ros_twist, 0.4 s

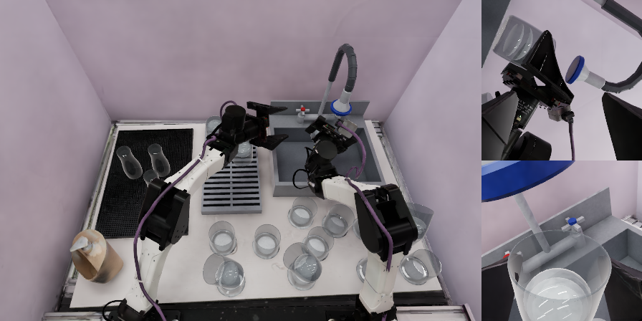R 560 -267 212, 86 -49 14, -43 -85 -31, 78. L 534 -94 256, 58 -79 -20, 46 11 88, 85. Camera -85 46 934, 57 -1 -82, 0 -100 1

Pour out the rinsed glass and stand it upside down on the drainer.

right_twist: {linear: {x: -0.065, y: 0.078, z: 0.051}, angular: {x: 0.41, y: -0.21, z: -0.04}}
right_gripper: {position: 0.037}
left_twist: {linear: {x: 0.001, y: 0.000, z: 0.000}, angular: {x: 0.00, y: 0.00, z: 0.00}}
left_gripper: {position: 0.085}
